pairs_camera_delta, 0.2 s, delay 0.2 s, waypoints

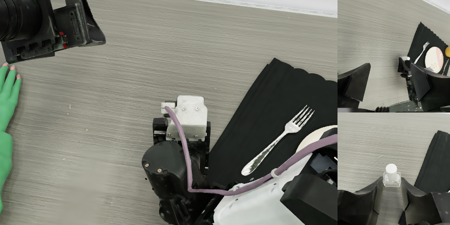R 25 37 794, 5 -67 74, 100 2 -5, 32. L -140 -105 640, 36 -21 91, 91 -15 -39, 81. Camera 717, 0 -59 -81

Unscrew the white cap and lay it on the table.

R: position x=-4 y=+53 z=-55 rotation rx=+1.0 ry=-4.6 rz=-4.0 grip=-31 | L: position x=+25 y=+45 z=+17 rotation rx=-7.5 ry=-1.5 rz=+12.9 grip=-10
